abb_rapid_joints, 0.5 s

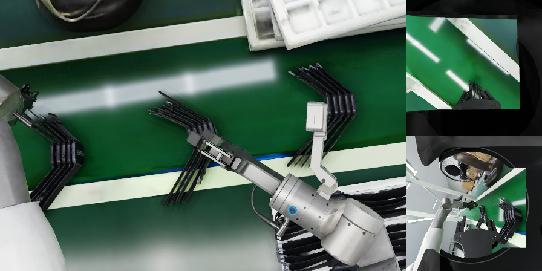R joints -6 6 -11 -94 66 36 16, 458 -1 167, 66 75 -8, 23 -29 -93, 56. L joints -48 -3 -23 -48 -44 56 67, 581 328 64, 22 22 -95, 70 -71 0, 17. Camera 301 -28 847, 23 4 -97, -12 -99 -7
T_ROB_R: MoveAbsJ [-6.1,6.4,-11.1,-94.0,65.9,36.0,15.9], vmax, fine, tool0;
T_ROB_R: g_MoveTo 56.1;
T_ROB_L: MoveAbsJ [-48.0,-2.8,-22.7,-48.1,-43.8,56.1,67.5], vmax, fine, tool0;
T_ROB_L: g_MoveTo 17.4;

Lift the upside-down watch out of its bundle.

T_ROB_R: g_MoveTo 55.6;
T_ROB_L: MoveAbsJ [-51.4,1.6,-18.8,-35.1,-41.8,49.8,59.0], vmax, fine, tool0;
T_ROB_L: g_MoveTo 16.2;
